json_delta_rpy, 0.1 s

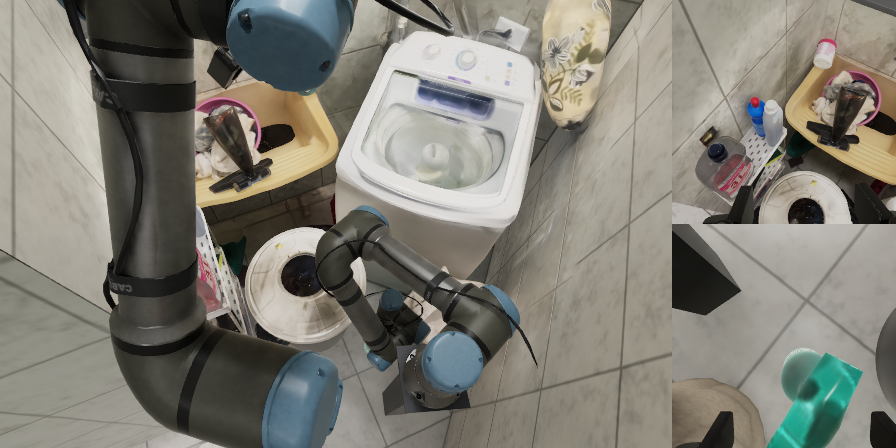R 232 -162 313, -14 7 -99, 55 84 -2, 88. L 324 125 1521, 37 48 -79, 80 -60 1, 68. Camera -132 25 1874, 49 -3 -87, -7 -100 -1

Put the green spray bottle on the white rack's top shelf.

{"right": {"position": {"x": 0.4, "y": -0.2, "z": -0.8}, "rotation": {"roll": 0.0, "pitch": -0.3, "yaw": 0.3}}, "left": {"grip": 0.77}}
